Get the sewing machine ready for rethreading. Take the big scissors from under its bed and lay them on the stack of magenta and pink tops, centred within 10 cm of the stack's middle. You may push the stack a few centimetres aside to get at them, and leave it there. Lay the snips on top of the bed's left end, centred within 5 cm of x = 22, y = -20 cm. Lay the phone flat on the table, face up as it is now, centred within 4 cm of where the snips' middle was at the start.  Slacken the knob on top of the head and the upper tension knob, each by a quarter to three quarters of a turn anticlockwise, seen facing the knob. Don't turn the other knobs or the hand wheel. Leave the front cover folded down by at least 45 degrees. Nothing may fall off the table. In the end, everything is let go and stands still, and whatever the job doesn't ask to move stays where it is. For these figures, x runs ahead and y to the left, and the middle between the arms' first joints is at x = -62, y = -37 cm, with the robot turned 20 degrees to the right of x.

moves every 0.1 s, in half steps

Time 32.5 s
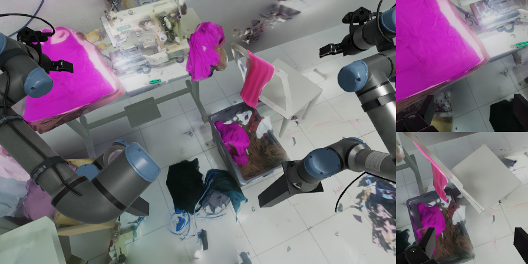C565 R630676414497588547600500507088 L363675398498588548600500504087

L496508523496494498460
L491516544495490498460
L483532587489480495460
L479538611487474494473
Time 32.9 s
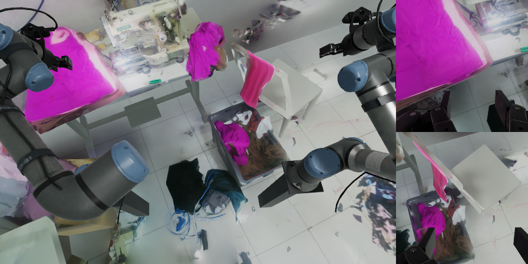C565 R630676414497588547600500507088 L361679407496590544599498512049

L476550641483466490489
L473554648483464490500
L472556656481464489500
L472556656482464492500
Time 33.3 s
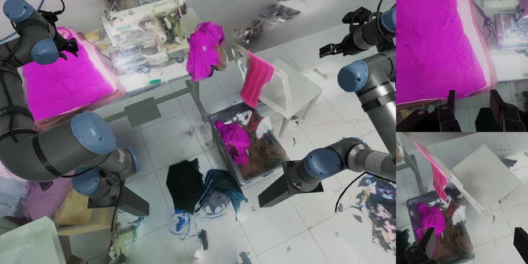C565 R630676414497588547600500507088 L357689434494595532594495534042

L471556658481464489500
L472558656481462489500
L472558656481462489500
L474558657480462491500
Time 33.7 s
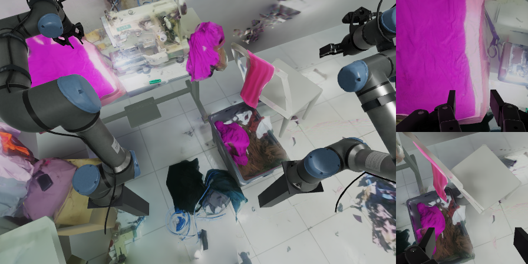C565 R630676414497588547600500507088 L352698458494598520584494553042

L474560657480464491500
L474560657481464489500
L481574649483466490500
L489588642484466491500
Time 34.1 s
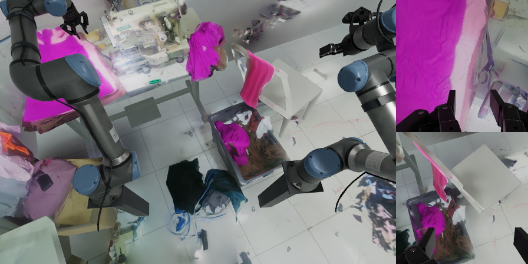C565 R630676414497588547600500507088 L347711489498600506568497573042

L509618616487474494500
L521634595489480495500
L539650559493492497500
L547648543
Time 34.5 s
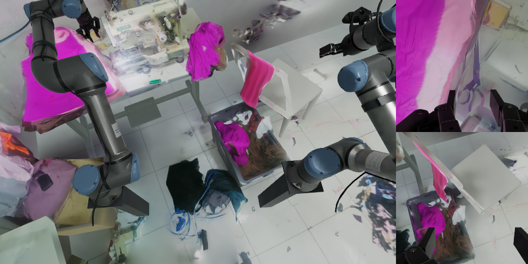C565 R630676414497588547600500507088 L351734505500600500560500580042

L547630521
L538610517
L524568511
L515544505
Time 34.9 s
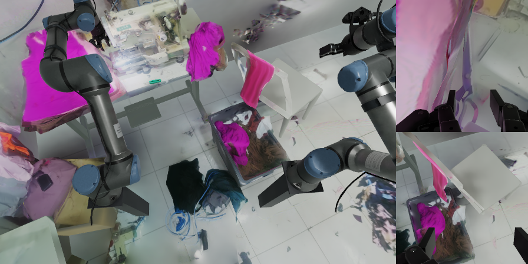C565 R630676414497588547600500507088 L358751508500600500560500580042

L506518501
L504512500
L502504501
L502504501
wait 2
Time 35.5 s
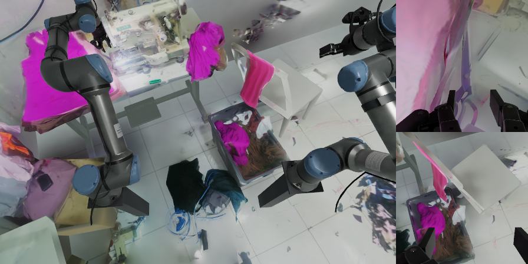C565 R630676414497588547600500507088 L358753508500600500560500580042

hold
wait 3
L502518501500500500505
L504536502500500500505
L505564502500500500505
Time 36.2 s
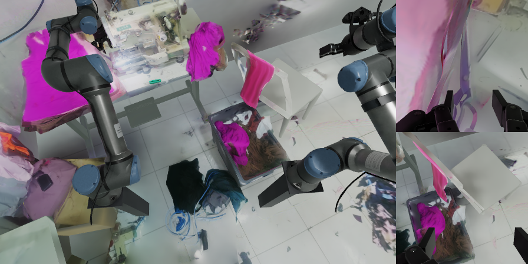C565 R630676414497588547600500507088 L359757508500600500560500580047

L506578501
L504576500
L503564497
L501550498
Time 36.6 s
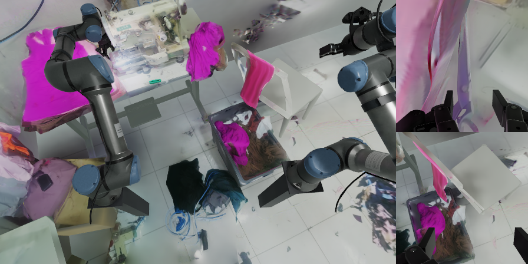C565 R630676414497588547600500507088 L359768509500600500560500580047

L501544498
L504530502503502499500
L507526503
L508518506503500497500
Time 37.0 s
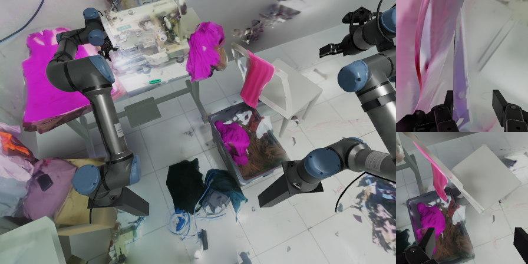C565 R630676414497588547600500507088 L360773509501600501560498580047

L505508509502500496500
L504500506
hold
hold
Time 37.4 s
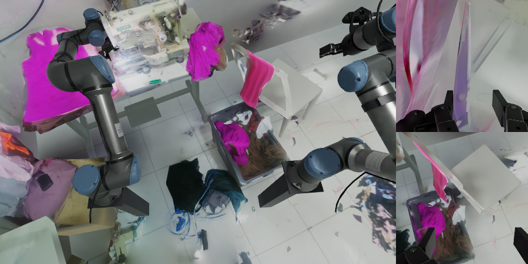C565 R630676414497588547600500507088 L361774511502600502560497580047

hold
L498500499500500500460
L498500499500500500460
L498500499500500500460
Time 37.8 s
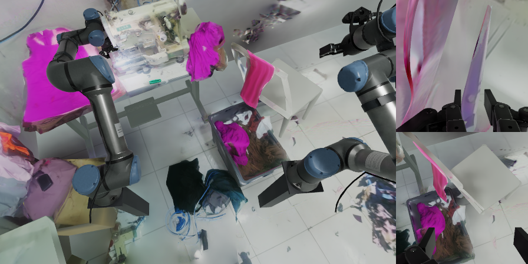C565 R630676414497588547600500507088 L361774511502600502560497580024

L500500500500500500471
L500500500500500500480
L500500500500500500480
L500500500500500500480
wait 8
L492486507505502502490
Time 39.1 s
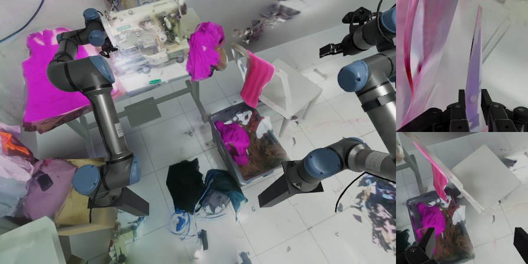C565 R630676414497588547600500507088 L361774511502600502560497580020

L484470517510504507490
L459460543517518512490
L440458561517530516490
L435434561517534516490
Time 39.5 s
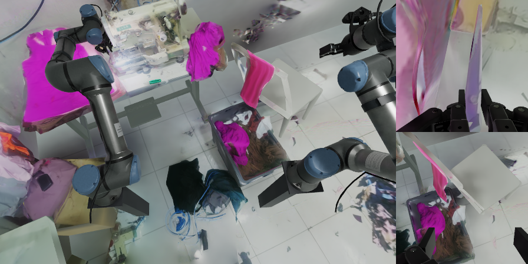C565 R630676414497588547600500507088 L354768518496599511570495571020

L445412543512526512490
L461372513507512508490
L468346494505504504490
L443368450501496503490
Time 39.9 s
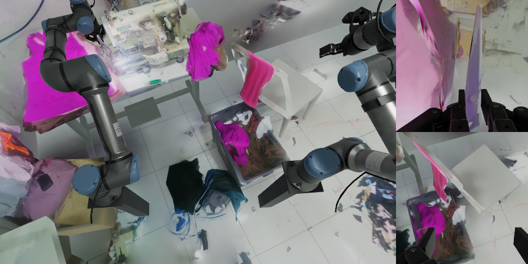C565 R630676414497588547600500507088 L346747520493598516576495565020

L414408424500494500490
L387458395496490500490
L384482391496490500490
L382496388494488499490
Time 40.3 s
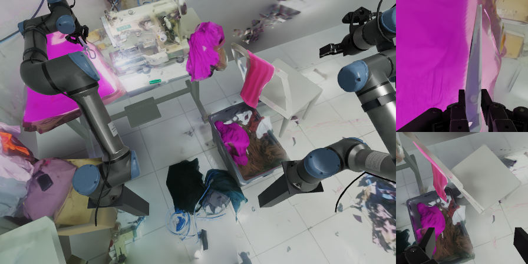C565 R630676414497588547600500507088 L327739502492599513572497569020

L380496387496490500490
L383496389496490500490
L385498389496490500490
L409526413496492500490
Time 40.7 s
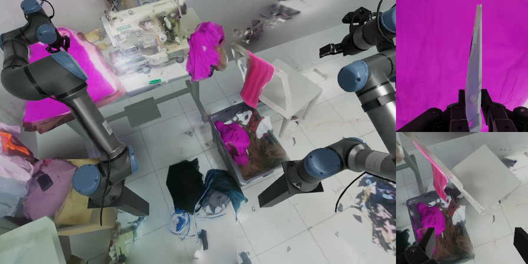C565 R630676414497588547600500507088 L306740482492599509567499574020

L433554435497494501490
L465570465
L479564479
L494544495
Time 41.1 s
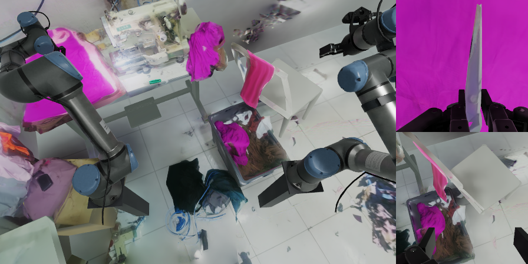C565 R630676414497588547600500507088 L300750475491599508566500575020

L497534497
L500516500
L500512500
L501510498
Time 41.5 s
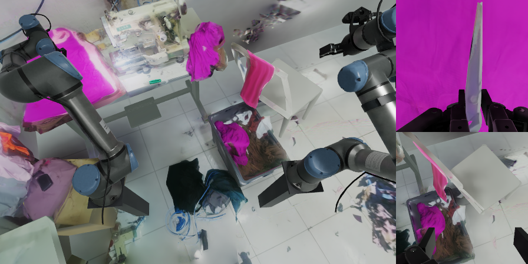C565 R630676414497588547600500507088 L299752475491599509566500575020

L501510498
L501510498
L501508498
L501508498
L501508498
L501508498
L501508498
L501508498
L501508498
L501508498
L501508498498500499516
L501508498498500499516
L501508498498500499516
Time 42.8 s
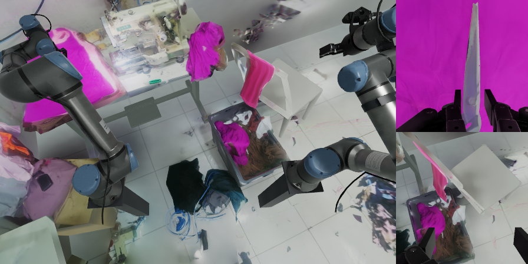C565 R630676414497588547600500507088 L300753475491599508566500575029

L500502500500500500507
hold
hold
hold
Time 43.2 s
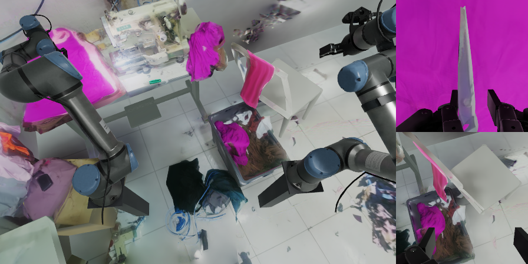C565 R630676414497588547600500507088 L300753475491599508566500575036

hold
L505476498500496500500
L509456495500492500500
L529418489500480500500
L546396486502474501500
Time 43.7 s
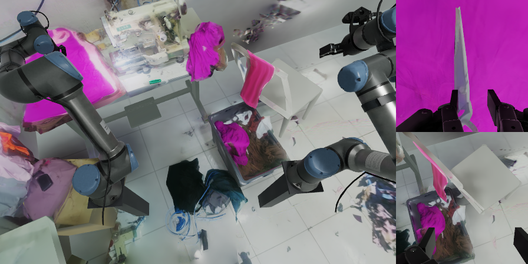C565 R630676414497588547600500507088 L301747474491599507562500578036

L596408477502462496500
L629438470502456490500
L661474465502450486500
L661486465502452486500
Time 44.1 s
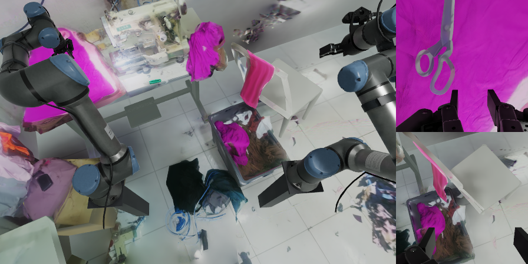C565 R630676414497588547600500507088 L325735468495600506536496593036

L664494466500452485500
L662494467500454485500
L663494468500452485500
L662494467500452485500
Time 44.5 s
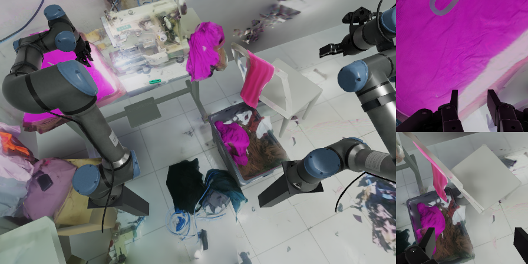C565 R630676414497588547600500507088 L354734462502600505506495600036

L663498470500454485500
L662506472502458486500
L659524482500466489500
L656538489501472492500
